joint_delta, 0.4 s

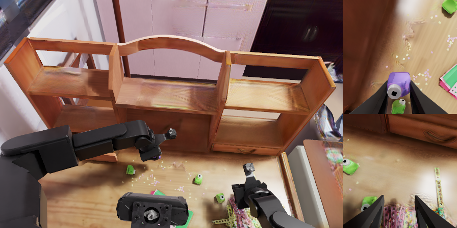R joints -16 62 61 -126 -53 -44 32, 331 -256 72, 64 17 -75, 27 -96 2, 45. L joints 58 -30 -80 96 61 -4 -71, 417 54 89, 10 -24 -97, -93 -37 -1, 29. Camera 1 -25 859, 62 3 -78, 8 -100 2

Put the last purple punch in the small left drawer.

R519450564464592466516501 L477410505571503591513489
